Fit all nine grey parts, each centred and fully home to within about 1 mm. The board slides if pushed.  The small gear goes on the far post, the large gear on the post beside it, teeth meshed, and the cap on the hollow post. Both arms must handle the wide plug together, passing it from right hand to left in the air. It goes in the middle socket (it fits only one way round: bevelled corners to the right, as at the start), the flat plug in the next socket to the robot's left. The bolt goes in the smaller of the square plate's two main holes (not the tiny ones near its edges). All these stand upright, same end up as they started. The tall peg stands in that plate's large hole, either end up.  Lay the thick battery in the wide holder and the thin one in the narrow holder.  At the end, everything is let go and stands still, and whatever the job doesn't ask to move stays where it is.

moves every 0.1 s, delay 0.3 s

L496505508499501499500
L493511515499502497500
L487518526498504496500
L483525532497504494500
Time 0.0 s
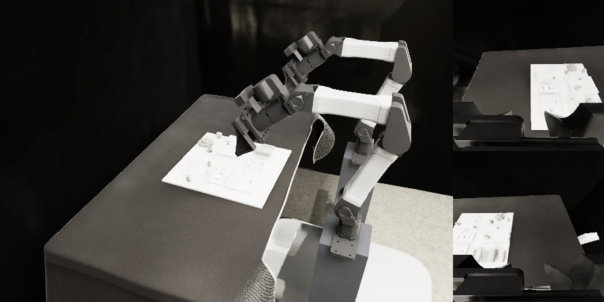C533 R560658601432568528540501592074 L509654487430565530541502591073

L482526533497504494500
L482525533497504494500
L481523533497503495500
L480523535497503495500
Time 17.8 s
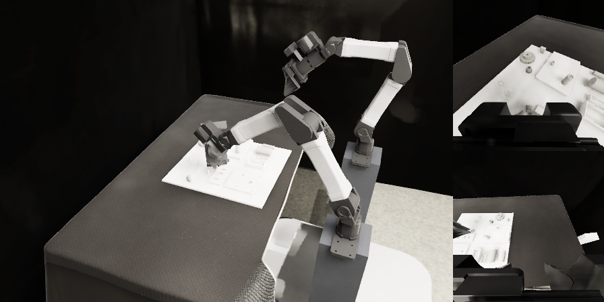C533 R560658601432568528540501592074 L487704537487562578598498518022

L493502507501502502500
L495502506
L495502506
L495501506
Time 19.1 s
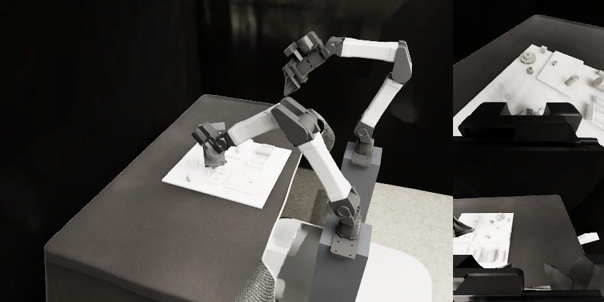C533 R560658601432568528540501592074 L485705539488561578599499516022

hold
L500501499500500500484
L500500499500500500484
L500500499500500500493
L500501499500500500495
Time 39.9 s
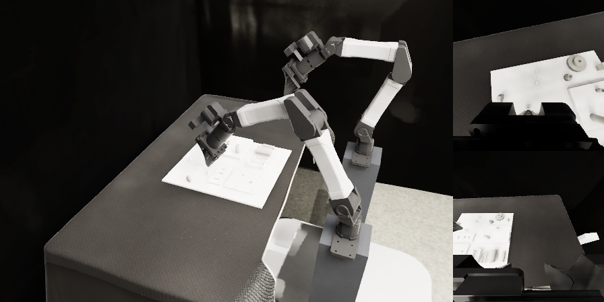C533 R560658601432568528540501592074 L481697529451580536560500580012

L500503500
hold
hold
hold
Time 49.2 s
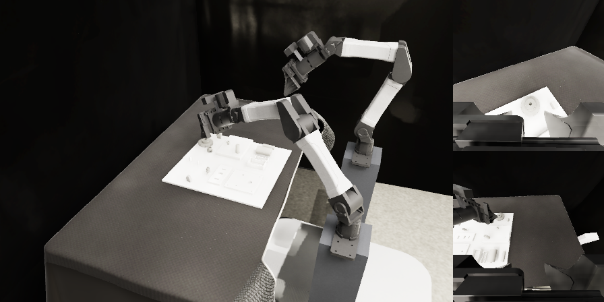C533 R560658601432568528540501592074 L480693577444552565576500565073

L502518502
L502518502
L502516502
L502510501
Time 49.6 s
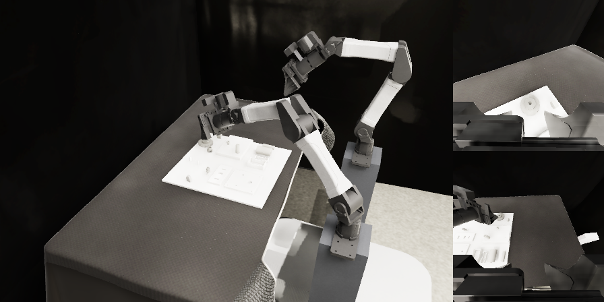C533 R560658601432568528540501592074 L480694577444552565576500565073

L501502501
L499496501
L499494500
L499495500
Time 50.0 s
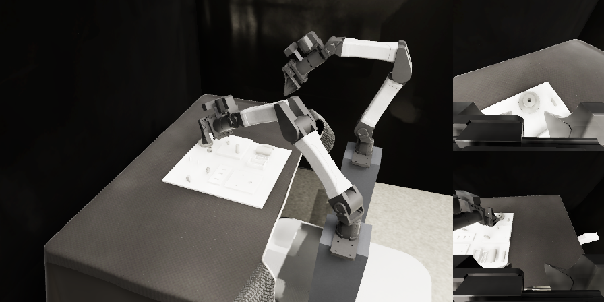C533 R560658601432568528540501592074 L481699577446555564576500565073

L499495500
L499495500
L499495500
L499495500
L499495500
L499495500
L499496500
L499496500
L499496500
L499496500
L499496500
L499496500
L500496501
L496500505
L493503510
L493506508
L494521507499500499500
L498538503496500496500
L498544503495500495500
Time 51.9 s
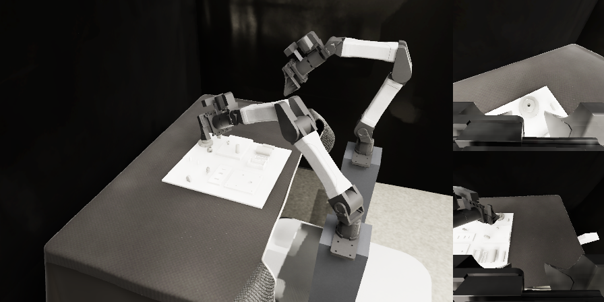C533 R560658601432568528540501592074 L479694580444550566576500565073

L499540502495500496500
L499533501495500496500
L499529502496500497500
L498528503496500497500
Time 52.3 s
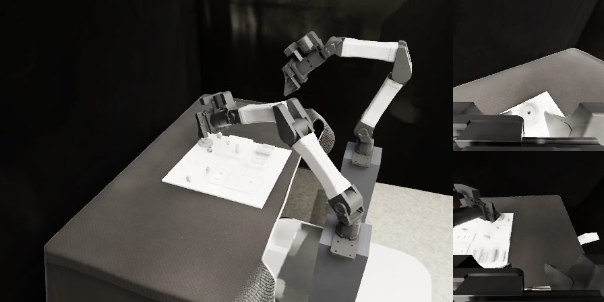C533 R560658601432568528540501592074 L476696582444549566576500565073

L499533502496500496500
L501535500495500496500
L504536498495501495500
L504533496495500495500
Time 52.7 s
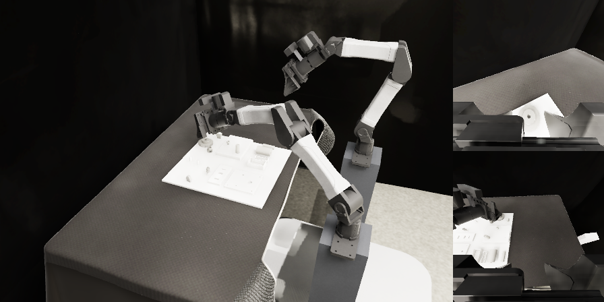C533 R560658601432568528540501592074 L475695584443548567576500565073

L504530497495500495500
L504530496495500496500
L504530497495500496500
L504528496495500496500
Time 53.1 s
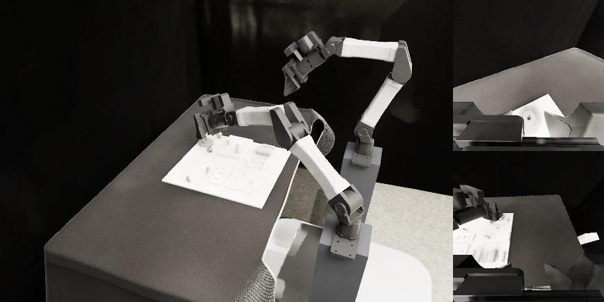C533 R560658601432568528540501592074 L474697584443548567576500565073

L504522497496500497500
L503511498
hold
L500495501
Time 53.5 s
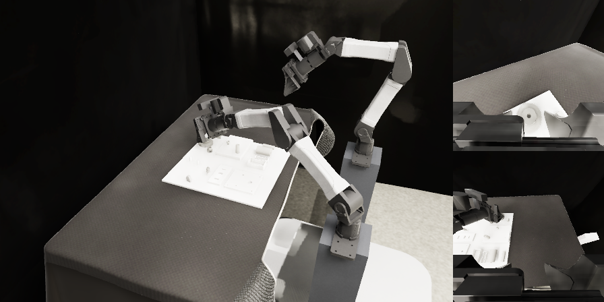C533 R560658601432568528540501592074 L475704584445553564576500565073

L500495501
L500495501
L500495501
L500495501
L500495501
L499494501
L499493501
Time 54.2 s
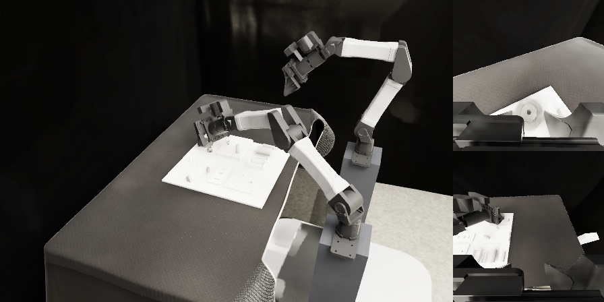C533 R560658601432568528540501592074 L476706583446555564576500565073

L499493501
L499494501
L499494501
L499494501
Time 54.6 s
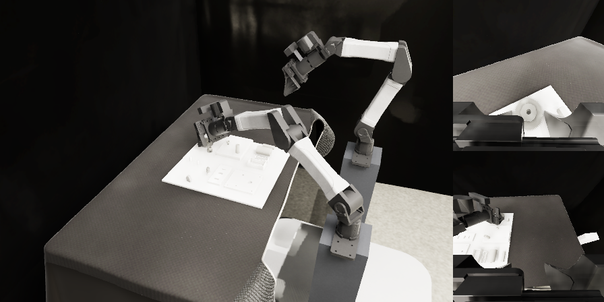C533 R560658601432568528540501592074 L476706583446554564576500564073

L500494501
L499494501
L500494501
L499495501
L499495500501500500475
L499497500501500500475
L499498500501500500486
L499499500500500500490
L499500500500500500490
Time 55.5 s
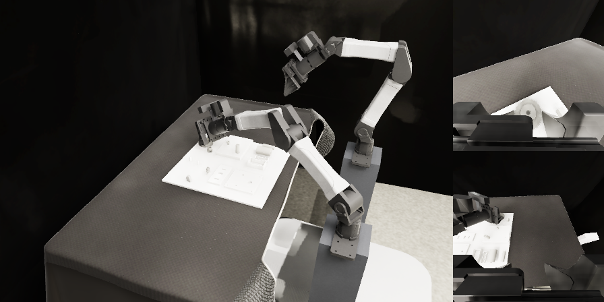C533 R560658601432568528540501592074 L476705584445554564576500564060

L500499500500500500490
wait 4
L499489500
L499479500501500501490
L499466498
L499457495502500502490
L498456488503500502490
L498460482503499502490
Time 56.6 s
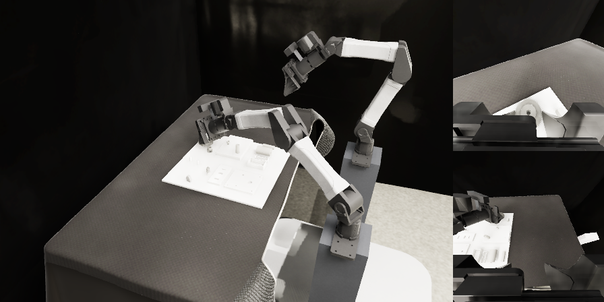C533 R560658601432568528540501592074 L476702583445553564576501564058

L498476473503497503490
L495493467503495503490
L492508460503493504490
L489511459504492504490
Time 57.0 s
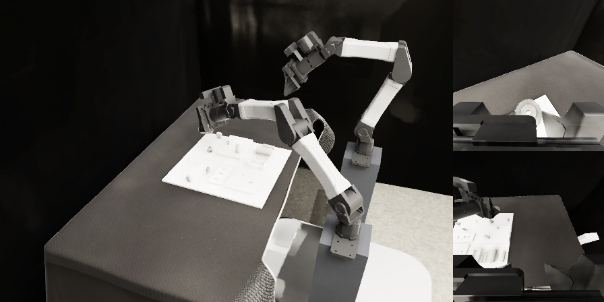C533 R560658601432568528540501592074 L476685581443547567576500565058

L488507456505492506490
L486498456507492508490
L486491467507493508490
L485489468508493510490
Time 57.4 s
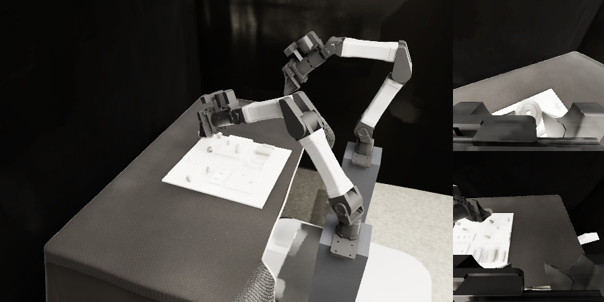C533 R560658601432568528540501592074 L477689567439547564573501569058

L486492466509492510490
L491499467507493508490
L490505469506493506490
L489508474505494506490
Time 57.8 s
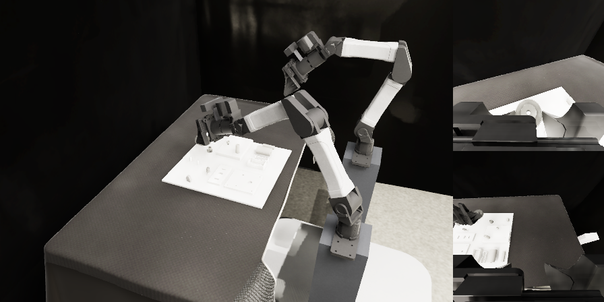C533 R560658601432568528540501592074 L475687557433539563568501573058

L492506483504496505490
L494510487503497503490
L494512490502498502490
L495516491
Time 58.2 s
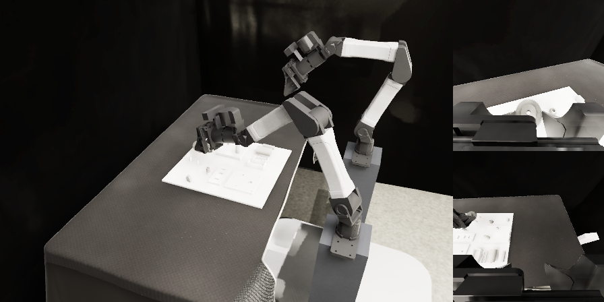C533 R560658601432568528540501592074 L473689547427533560564501577058

L497518491
L498522493
L499525494
L499528495
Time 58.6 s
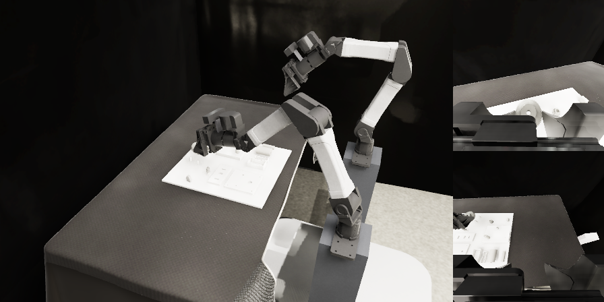C533 R560658601432568528540501592074 L472689545425529560563501578058

L499531495499499497490
L499535495498499497490
L500539494498499496490
L500539494497499495490
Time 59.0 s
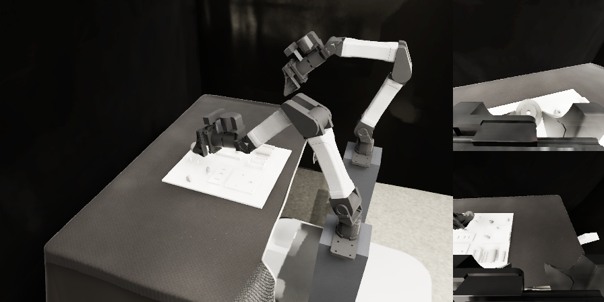C533 R560658601432568528540501592074 L472688545424526560563501578058

L501535494497499495490
L500531494497499496490
L500529494497499496490
L500529494497499496490
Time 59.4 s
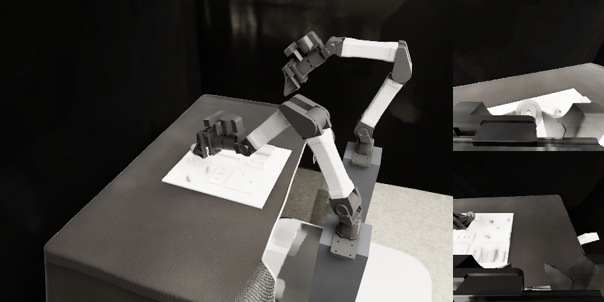C533 R560658601432568528540501592074 L472691545424526560563501578058

L501530494497499495490
L501528494497499495490
L501520495498499496490
L500508498
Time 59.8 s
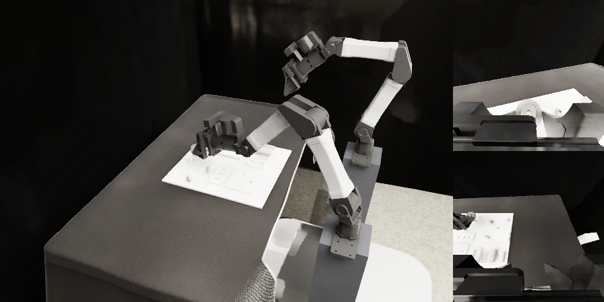C533 R560658601432568528540501592074 L471692545424526560563501578058

hold
L500496501
L500496501
L500496501
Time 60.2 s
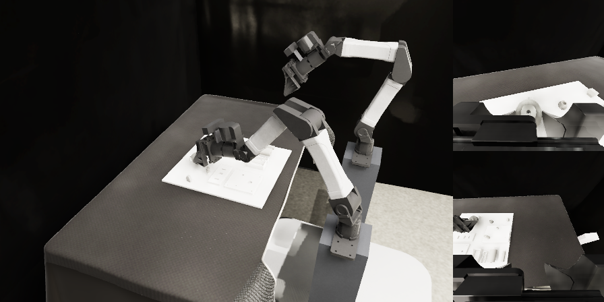C533 R560658601432568528540501592074 L472699543425530559562501578058

L500496501
L500496501
L500497501
L500497501
L500497501
L500497501
L500497501
L500497501
L500497501
L500497501
L500497501
L500497501
L499499500
L499501500
L499502500
L499503500
L499504500
L499505500
L499505500
L499505500
L499505499
L499506499
L500506499
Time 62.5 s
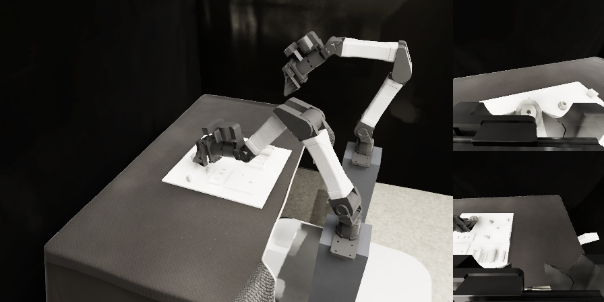C533 R560658601432568528540501592074 L472699544425530559562501579058

L500507499
L500508499
L501509498
L501508498
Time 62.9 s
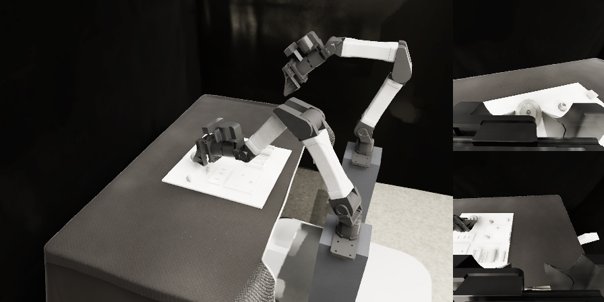C533 R560658601432568528540501592074 L471698544425529559562501579058

L501504498
L501502499
hold
hold
